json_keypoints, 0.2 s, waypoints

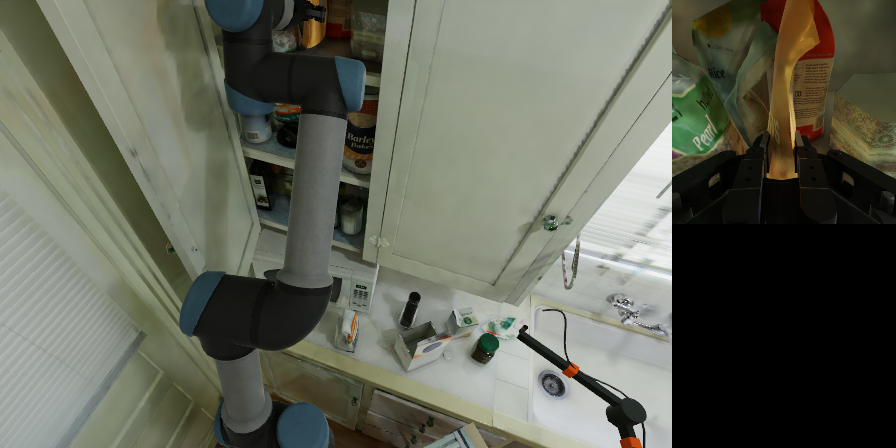R 244 572 1045, 60 72 -35, 75 -66 -7, 18. Camera -5 -200 1322, 25 60 -76, 93 -37 1
{"arm": {"points": [171.5, 485.4, 1087.3, 229.5, 584.1, 1046.6, 258.0, 558.9, 1044.0]}}

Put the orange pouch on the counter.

{"arm": {"points": [139.2, 442.8, 1088.5, 204.1, 535.6, 1047.5, 219.1, 522.3, 1046.1]}}
